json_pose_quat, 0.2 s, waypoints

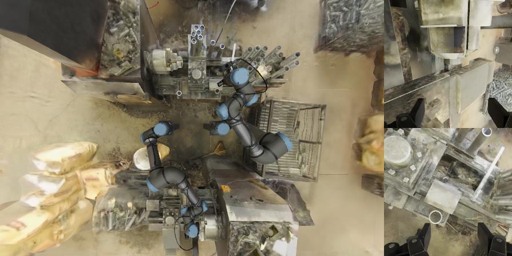R 368 -242 1301, 33 -6 -94, 42 -88 21, 68. L -935 60 1121, -65 20 -73, -74 3 67, 87. Camera 51 10 2105, -4 -1 -100, 0 -100 1
{"right": {"position": [0.368, -0.242, 1.301], "rotation": [0.071, 0.957, 0.233, 0.155], "gripper": 0.068}, "left": {"position": [-0.935, 0.060, 1.121], "rotation": [0.188, 0.622, -0.691, -0.315], "gripper": 0.087}}

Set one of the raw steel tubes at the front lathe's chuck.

{"right": {"position": [0.357, -0.173, 1.286], "rotation": [0.120, 0.907, 0.391, 0.103], "gripper": 0.066}, "left": {"rotation": [0.187, 0.622, -0.692, -0.316]}}
